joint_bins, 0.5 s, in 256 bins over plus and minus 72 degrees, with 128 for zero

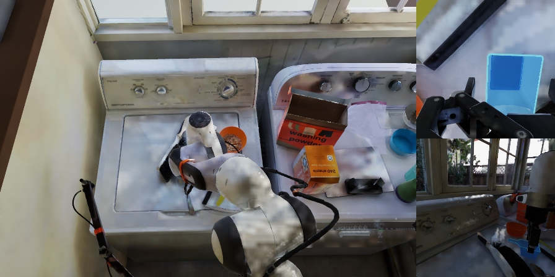R joints 17 22 14 -117 -6 139 0, 509 312 51, -1 2 -100, -57 82 2, 83. Camera 16 155 1239, 46 11 -88, 24 -97 0

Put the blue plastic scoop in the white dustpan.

128 128 128 128 127 128 129 129
